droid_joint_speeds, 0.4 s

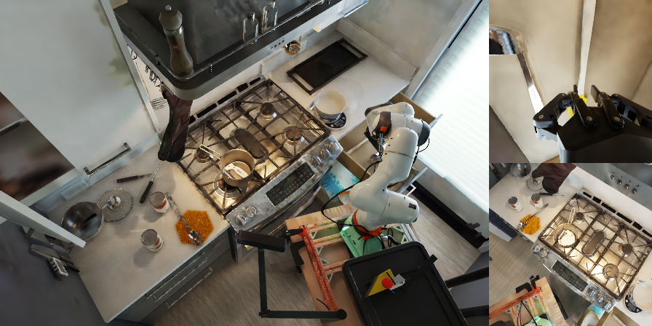R joints -35 62 3 -94 60 167 -26, 558 -380 -134, 36 2 -93, 86 39 34, 36. Camera -321 627 1531, 47 -11 -88, -24 -97 0

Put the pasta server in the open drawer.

[0.22, -0.52, -0.25, -0.42, -0.27, -0.18, 0.22, 0.61]
